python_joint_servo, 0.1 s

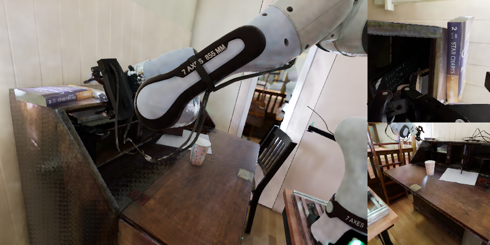R joints 38 29 -19 -107 32 201 76, 792 204 284, 89 8 -44, 44 4 90, 88. Camera 353 587 434, 32 -89 -33, -91 -39 16
arm.servo_j([0.659, 0.515, -0.328, -1.876, 0.562, 3.507, 1.320])
arm.gripper.move(0.088)

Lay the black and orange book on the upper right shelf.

arm.servo_j([0.652, 0.523, -0.323, -1.867, 0.556, 3.508, 1.325])
